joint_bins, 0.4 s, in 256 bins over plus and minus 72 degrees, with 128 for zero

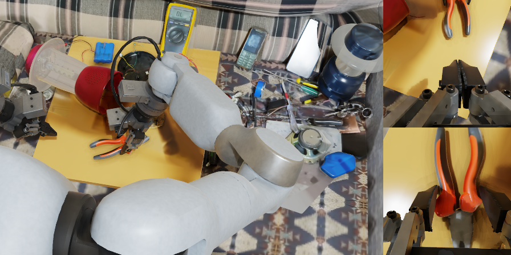R joints -18 65 -40 66 -6 -4 -66, 417 -7 13, -20 45 -87, 92 39 -1, 50. L joints -23 -31 97 -113 -60 22 4, 366 132 120, 19 -46 -87, -92 -39 0, 4. Camera -125 -290 1121, 49 8 -87, 17 -99 0

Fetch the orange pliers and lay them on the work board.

128 128 128 129 128 128 128 163 128 128 128 128 128 128 128 9
